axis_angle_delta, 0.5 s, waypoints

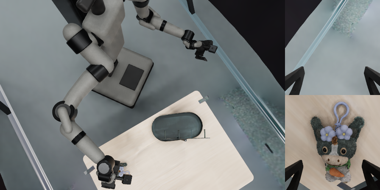R 344 -630 73, 5 3 -100, 23 -97 -2, 89. L 598 276 -72, 75 11 -66, -2 -98 -20, 89. Base. Camera 392 -360 1113, -7 16 -98, 91 41 0

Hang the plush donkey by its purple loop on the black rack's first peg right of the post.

right position: 0.1 0.0 -3.7; rotation: -0.16 0.99 0.04 0.7
left rotation: 0.30 0.50 0.81 0.1; gripper: 8.9
base: 0.0 0.0 0.0
